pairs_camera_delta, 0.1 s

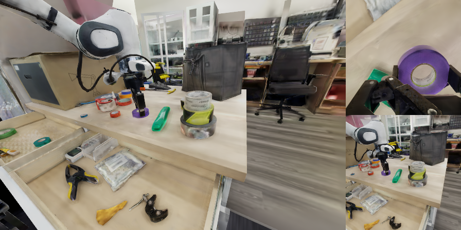R -141 -12 539, 7 90 44, -44 -37 82, 69. Camera 281, -7 -89 -44

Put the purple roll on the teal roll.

position x=-56 y=-23 z=-1 rotation rx=+0.0 ry=-0.9 rz=-0.5 grip=-40
